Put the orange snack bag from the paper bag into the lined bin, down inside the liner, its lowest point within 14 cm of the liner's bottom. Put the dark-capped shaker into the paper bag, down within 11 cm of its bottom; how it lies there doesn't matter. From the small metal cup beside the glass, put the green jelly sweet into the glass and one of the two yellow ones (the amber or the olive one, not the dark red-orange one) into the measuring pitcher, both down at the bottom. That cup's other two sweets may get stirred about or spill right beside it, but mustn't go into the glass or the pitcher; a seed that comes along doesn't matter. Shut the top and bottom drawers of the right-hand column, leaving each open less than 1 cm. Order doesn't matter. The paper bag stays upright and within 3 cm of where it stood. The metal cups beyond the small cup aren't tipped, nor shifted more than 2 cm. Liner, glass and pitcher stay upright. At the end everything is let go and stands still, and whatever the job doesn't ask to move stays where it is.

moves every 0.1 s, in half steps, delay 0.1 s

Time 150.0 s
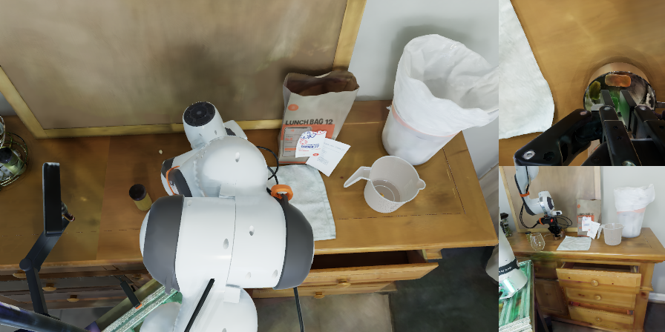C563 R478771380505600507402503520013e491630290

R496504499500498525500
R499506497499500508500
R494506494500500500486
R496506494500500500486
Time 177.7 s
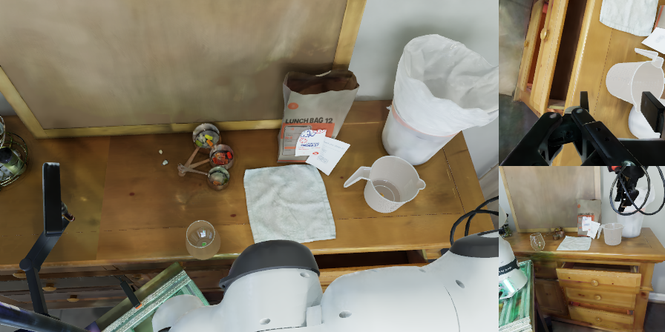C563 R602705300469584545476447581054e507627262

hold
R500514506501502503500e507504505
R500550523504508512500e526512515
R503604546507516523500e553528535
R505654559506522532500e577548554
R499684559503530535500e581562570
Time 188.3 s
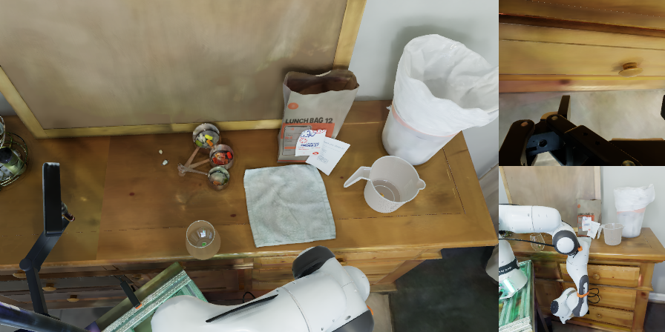C563 R542900315527580554596471496086e542733291

R500496481e515496474
R500496477e517496468
R503494478
R498496482
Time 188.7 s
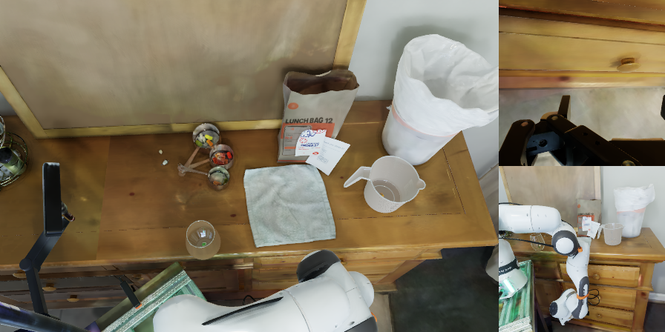C563 R542899311527580554596471496086e543732288

R496496488
R499496485
R501496484
R499498491e509500480
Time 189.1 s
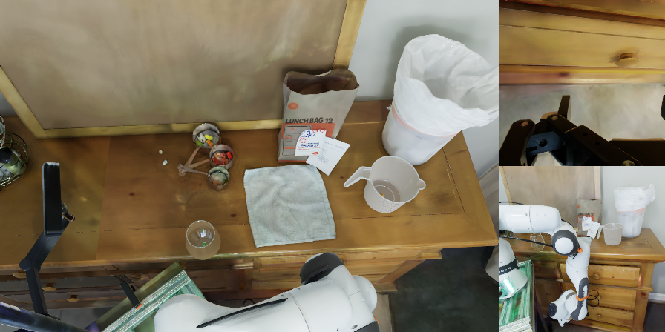C563 R542898309526580554596471496086e544732286

R499500496e506502483
R499502496
R499502496
hold
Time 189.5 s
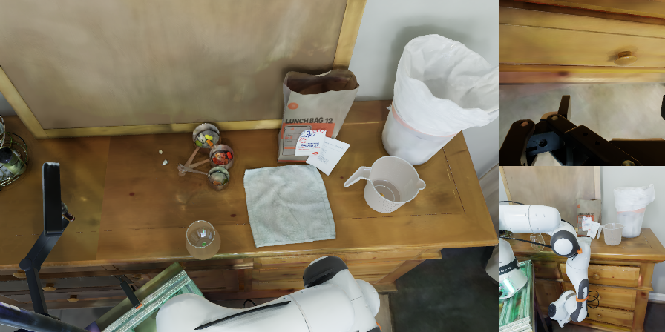C563 R542898308527580554596471496086e545731285

hold
hold
hold
hold
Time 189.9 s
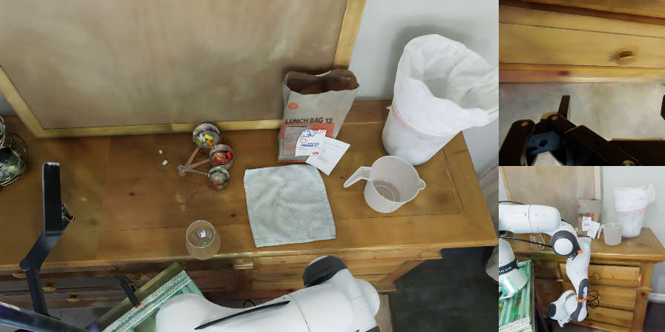C563 R542898308526580554596471496086e545731285

hold
hold
hold
hold
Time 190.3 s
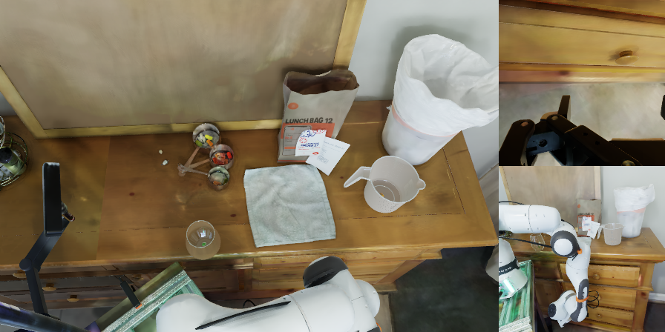C563 R542898308526580554596471496086e545731284

hold
hold
hold
hold
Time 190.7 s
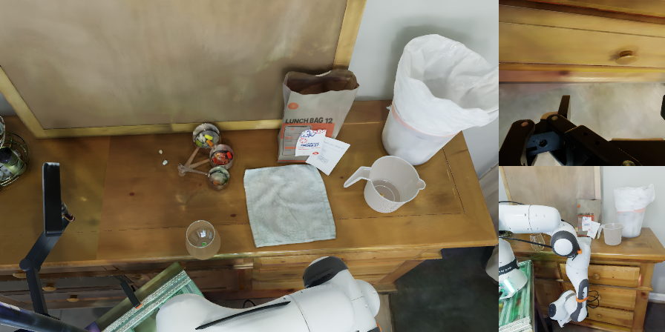C563 R542898308526580554596471496086e545731284

hold
hold
hold
hold
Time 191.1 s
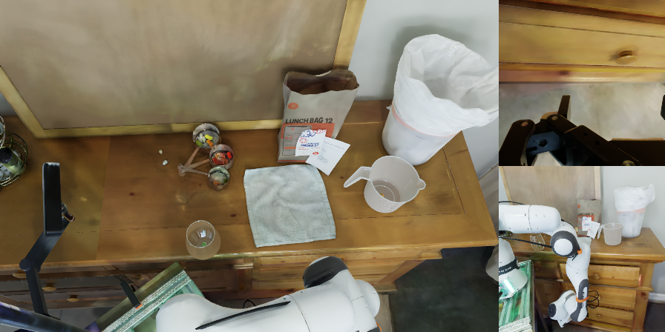C563 R542898308526580554596471496086e545731284

done
